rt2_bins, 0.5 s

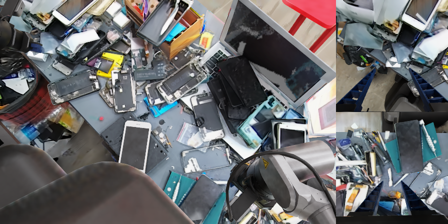R 314 -116 62, -21 0 -98, -4 100 0, 49. L 167 612 76, 25 18 -95, 57 -82 0, 93. Camera 144 -13 912, 21 21 -95, 71 -70 0

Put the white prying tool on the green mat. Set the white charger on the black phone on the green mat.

0 126 125 118 128 128 131 185 128 128 128 128 128 128 28
